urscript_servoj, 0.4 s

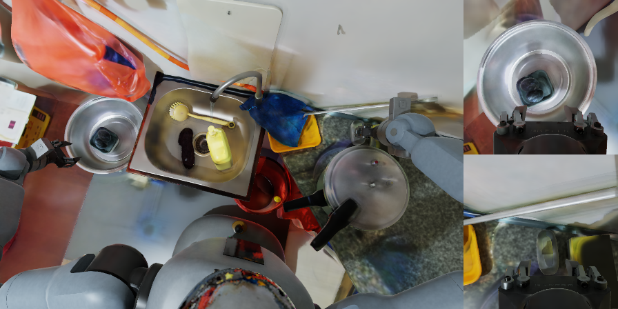R joints -122 -45 56 93 132 -28 18, 537 -333 89, 29 1 -96, 15 -99 4, 55. L joints -71 29 118 -77 -9 7 48, 267 657 -36, 37 -5 -93, -64 -74 -21, 61. Camera 150 30 1061, 21 5 -98, 23 -97 0
servoj([-2.1265, -0.7773, 0.9753, 1.6277, 2.3060, -0.4878, 0.3121]) # right
rq_move(120) # right
servoj([-1.2401, 0.5008, 2.0640, -1.3445, -0.1646, 0.1254, 0.8437]) # left
rq_move(105) # left

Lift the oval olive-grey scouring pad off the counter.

servoj([-2.2973, -0.8353, 0.9938, 1.4829, 2.1910, -0.4268, 0.1653]) # right
rq_move(117) # right
rq_move(102) # left
